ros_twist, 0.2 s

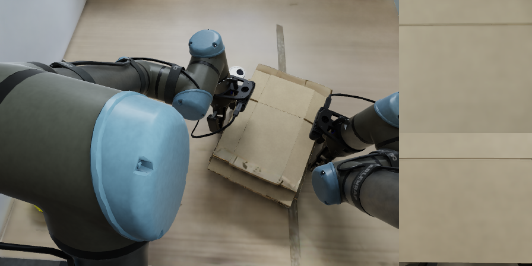R 436 -236 10, 8 24 -97, 95 -32 0, 87. L 519 12 7, -9 -25 -96, -95 32 0, 88. Camera 91 37 796, 43 6 -90, 12 -99 -1

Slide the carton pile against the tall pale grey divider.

right_twist: {linear: {x: 0.037, y: 0.020, z: 0.000}, angular: {x: 0.00, y: 0.02, z: 0.29}}
right_gripper: {position: 0.088}
left_twist: {linear: {x: -0.030, y: 0.037, z: 0.001}, angular: {x: 0.02, y: -0.02, z: 0.26}}
left_gripper: {position: 0.088}
